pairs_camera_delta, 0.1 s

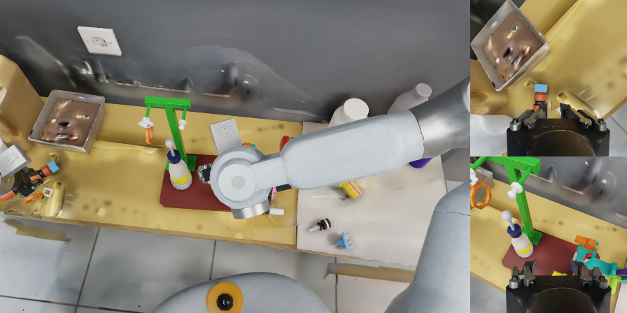R -36 23 842, -17 -2 99, 95 -28 15, 60. L -516 56 973, -6 4 100, 61 79 0, 22. Camera 991, 0 -46 -89

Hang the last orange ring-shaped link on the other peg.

R: position x=+0 y=+0 z=+0 rotation rx=+0.0 ry=+0.0 rz=+0.0 grip=+1 | L: position x=-19 y=+19 z=-11 rotation rx=-3.6 ry=-2.8 rz=+3.2 grip=+1
